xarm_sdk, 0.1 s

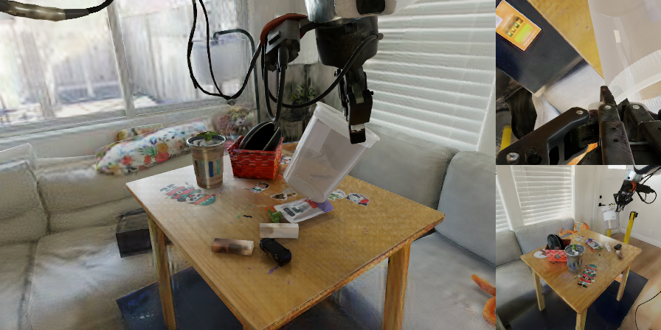R 581 -223 236, 27 -4 -96, 75 63 18, 6. Camera 136 -454 391, 64 67 -39, 71 -70 -3
arm.set_servo_cartesian([580.5, -223.3, 236.3, 169.5, 11.6, 127.9])
arm.set_gripper_position(56)

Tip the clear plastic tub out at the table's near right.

arm.set_servo_cartesian([576.5, -223.0, 214.1, 167.9, 24.3, 129.3])
arm.set_gripper_position(0)
